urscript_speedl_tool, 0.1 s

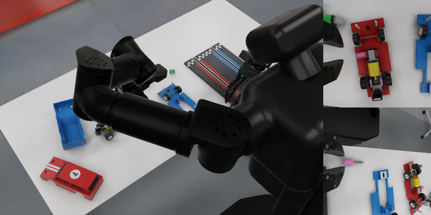R 245 1138 928, -54 74 -41, -60 1 80, 21. L -94 1101 806, 2 100 3, 66 1 -75, 25. Camera 1170, -1 78 62, 100 1 0

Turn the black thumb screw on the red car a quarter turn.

speedl(in_tool([0.000, 0.000, 0.000, 0.00, 0.00, 0.00]), a=5) # right
rq_move(197) # right
speedl(in_tool([0.047, 0.074, -0.016, 0.15, -0.09, -0.17]), a=5) # left
rq_move(191) # left
